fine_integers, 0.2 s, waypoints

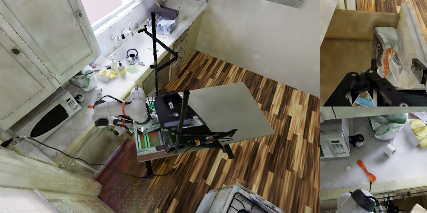R 75 -259 -372, -58 -60 -55, -75 66 7, 58. Camera -42 619 1294, -10 -52 -85, -98 19 0
7452,-25877,-37163,9332,-19782,4151,5806

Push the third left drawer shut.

9956,-21640,-32898,9197,-19827,4894,5233
